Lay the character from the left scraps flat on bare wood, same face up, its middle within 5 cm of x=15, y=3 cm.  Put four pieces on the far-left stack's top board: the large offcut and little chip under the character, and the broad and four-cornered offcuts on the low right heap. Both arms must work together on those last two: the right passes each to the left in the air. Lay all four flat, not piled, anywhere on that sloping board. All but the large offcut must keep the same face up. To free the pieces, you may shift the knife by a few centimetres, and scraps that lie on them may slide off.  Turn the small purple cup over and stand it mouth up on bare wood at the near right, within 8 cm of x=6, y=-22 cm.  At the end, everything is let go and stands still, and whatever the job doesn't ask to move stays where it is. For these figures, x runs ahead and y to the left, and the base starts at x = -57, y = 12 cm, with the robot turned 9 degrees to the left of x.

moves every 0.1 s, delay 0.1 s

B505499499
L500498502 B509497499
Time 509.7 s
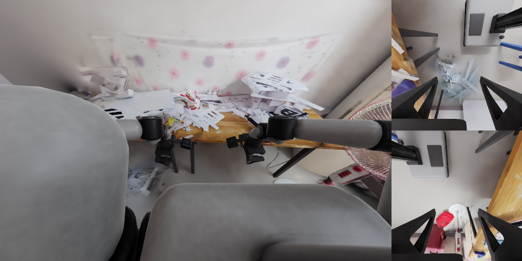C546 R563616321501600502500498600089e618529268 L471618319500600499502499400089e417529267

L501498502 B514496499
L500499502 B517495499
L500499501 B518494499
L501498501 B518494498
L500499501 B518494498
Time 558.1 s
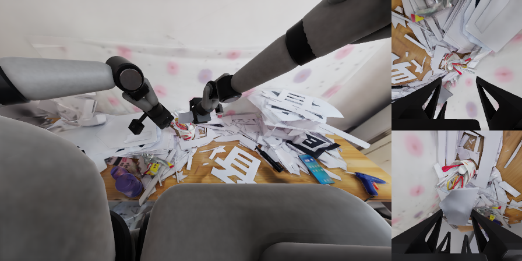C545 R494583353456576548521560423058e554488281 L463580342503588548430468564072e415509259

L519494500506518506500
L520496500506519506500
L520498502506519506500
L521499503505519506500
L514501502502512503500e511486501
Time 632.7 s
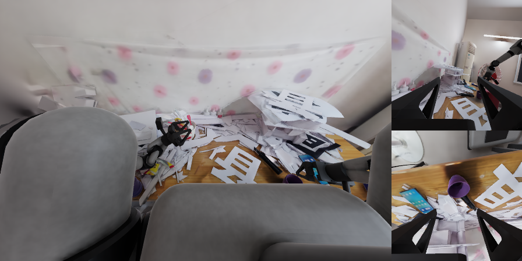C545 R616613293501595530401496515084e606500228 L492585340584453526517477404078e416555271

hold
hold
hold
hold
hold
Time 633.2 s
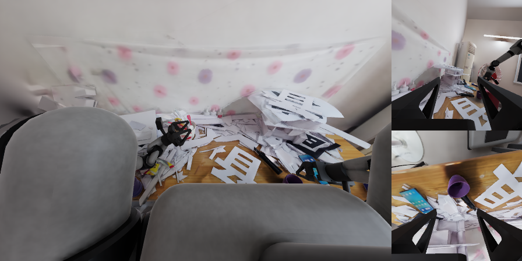C545 R616613293501595530401496515084e606500228 L492585340584453526517477404078e416555271

hold
hold
hold
hold
hold
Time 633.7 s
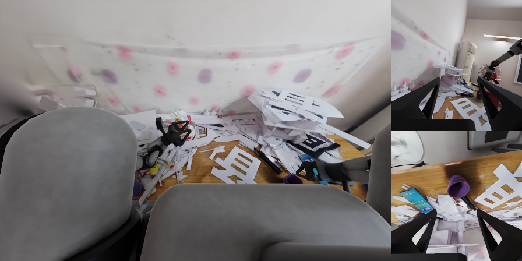C545 R616613293501595530401496515084e606500228 L492585340584453526517477404078e416555271

done
